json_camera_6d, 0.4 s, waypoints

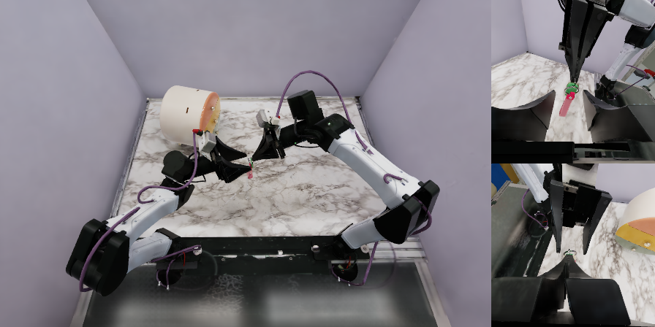R 29 -23 653, -92 35 18, -22 -84 49, 2. L -7 -9 673, 95 -31 -2, 21 70 -68, 56. Camera 852, 0 -49 -87
{"right": {"position": [0.029, -0.023, 0.653], "rotation": [-0.321, -0.415, -0.851, -0.224, -0.840, 0.494], "gripper": 0.002}, "left": {"position": [-0.007, -0.009, 0.673], "rotation": [-0.226, -0.644, -0.730, 0.207, 0.701, -0.683], "gripper": 0.056}}

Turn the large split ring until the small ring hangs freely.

{"right": {"position": [0.029, -0.023, 0.653], "rotation": [-0.320, -0.414, -0.852, -0.224, -0.841, 0.493], "gripper": 0.000}, "left": {"position": [-0.006, -0.005, 0.674], "rotation": [-0.282, -0.808, -0.518, 0.094, 0.514, -0.853], "gripper": 0.056}}
